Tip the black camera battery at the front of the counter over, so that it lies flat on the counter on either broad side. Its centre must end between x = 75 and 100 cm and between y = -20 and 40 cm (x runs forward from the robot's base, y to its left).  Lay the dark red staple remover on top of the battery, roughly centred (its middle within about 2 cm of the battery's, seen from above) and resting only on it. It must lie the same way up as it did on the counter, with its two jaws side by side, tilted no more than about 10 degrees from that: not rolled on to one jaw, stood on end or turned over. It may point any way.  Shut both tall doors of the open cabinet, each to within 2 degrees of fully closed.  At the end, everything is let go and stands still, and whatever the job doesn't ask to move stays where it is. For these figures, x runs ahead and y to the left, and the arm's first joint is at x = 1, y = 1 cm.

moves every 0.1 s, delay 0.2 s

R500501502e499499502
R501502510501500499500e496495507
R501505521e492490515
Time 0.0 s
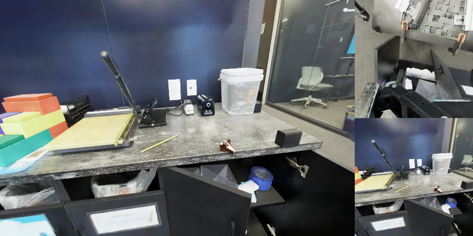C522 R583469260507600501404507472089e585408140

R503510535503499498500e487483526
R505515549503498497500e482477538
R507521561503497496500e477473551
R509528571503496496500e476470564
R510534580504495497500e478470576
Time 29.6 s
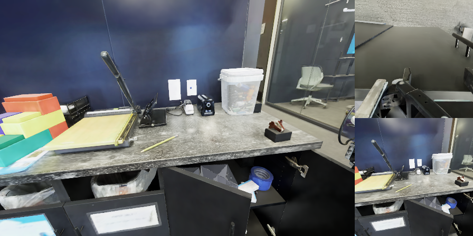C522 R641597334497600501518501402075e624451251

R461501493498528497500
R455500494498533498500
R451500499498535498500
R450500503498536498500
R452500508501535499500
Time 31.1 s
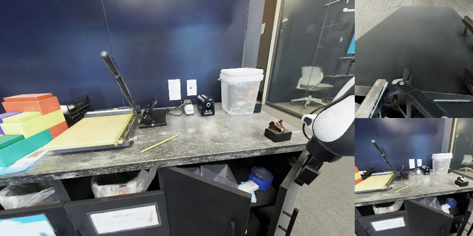C522 R596597346495596526418511443075e597448261

R484511550513529511500
R489511548511526510500
R493510545509523510500
R497510539507518508500
R498509533505514506500
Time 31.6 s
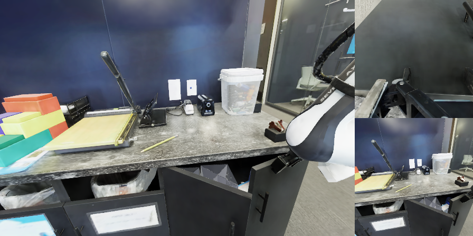C522 R589598358495591541404506473075e593454264

R500509528503512504500
R501509524502510504500
R500509523501509503500
R500510521501508503500
R500510518500507502500
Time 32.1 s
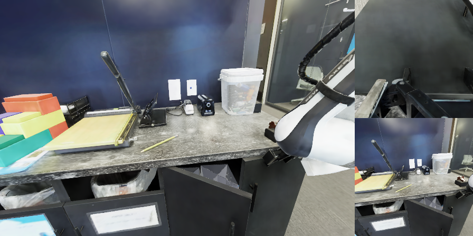C522 R588598364495589545401502485075e592459265

R501510515500505501500
R501510512499504501500
R502510510499503501500
R502510509499503500500
R502510509499503500500
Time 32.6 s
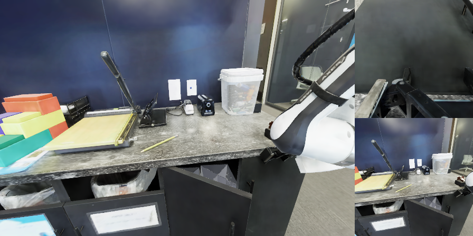C522 R588598366495589546401500488075e591460266

R502508509
R502504510
R502500509
R502498506
R502497505
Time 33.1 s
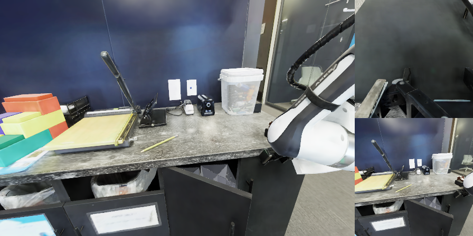C522 R588601367496590544400500491076e589463266

R502496505
R502496505
R501496505
R501496505
R501496505
R501496505
R501496505
R501496505
R503495492
R504494479
R502489460500500500500
R498485441
R482472427495499502500
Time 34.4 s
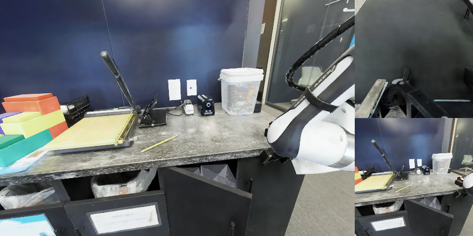C522 R589601366497589545400501491076e589461266

R468459420491498503500
R457448418489498503500
R451442416488498503500
R444451412487498503500
R440462408486498503500
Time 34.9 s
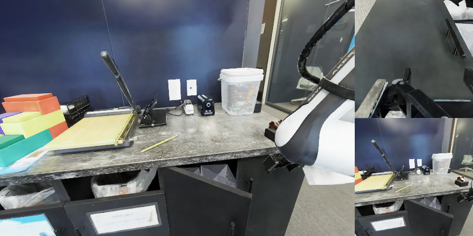C522 R580593349495592540400498492076e587449262

R438476407486498502500
R438486408486498502500
R445499418488498501500
R453508428489498501500
R473524452492499500500
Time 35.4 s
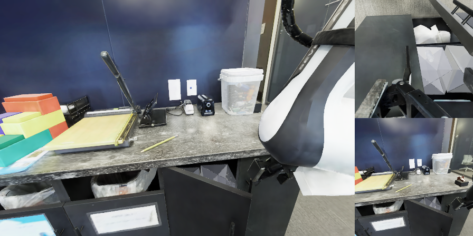C522 R554587325490596527401492491076e574434256

R490537473494499499500
R501538495496499499500
R506535512
R506524521
R504514522500498499500
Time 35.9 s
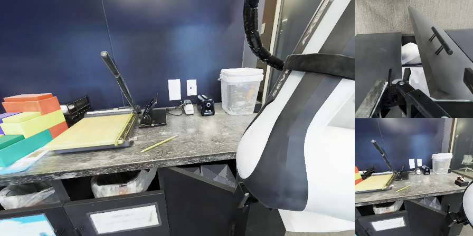C522 R546597318490597521401491492076e567438257

R503506521501498499500
R504503519502497499500
R510502524504497498500
R515502528506497497500
R519503536509497497500
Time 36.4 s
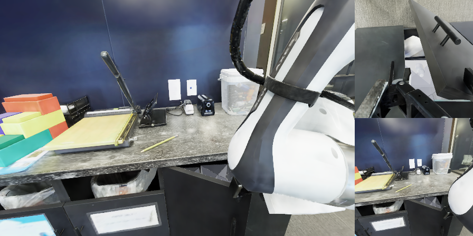C522 R547599329490597524401491494076e566445260

R520503543511497496500
R519503548513497496500
R517503551513497496500
R513504548513497496500
R511504544512497496500
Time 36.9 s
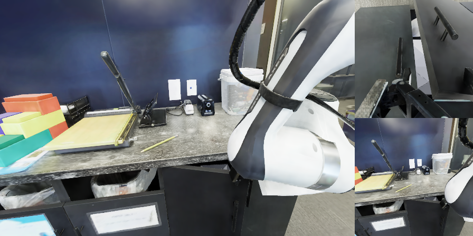C522 R553599346493593535400495494076e566451262

R507505536509497496500
R505505529506497497500
R503505520503496497500
R502505513502497498500
R502505508500497498500
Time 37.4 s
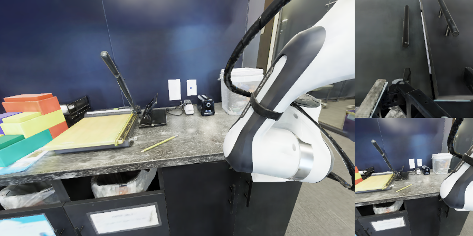C522 R555599361495589545400498494076e565459264

R502505504499497498500
R502505503499497498500
R502504503499497498500
R502503503
R502502504
